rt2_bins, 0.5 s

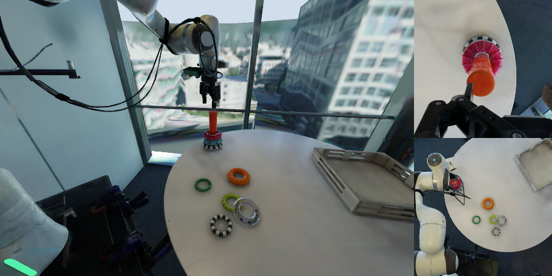R 687 128 212, 0 0 -100, 16 99 0, 87. Camera 212 -430 424, 56 68 -47, 77 -64 -1

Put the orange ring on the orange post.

0 113 86 134 128 128 128 1
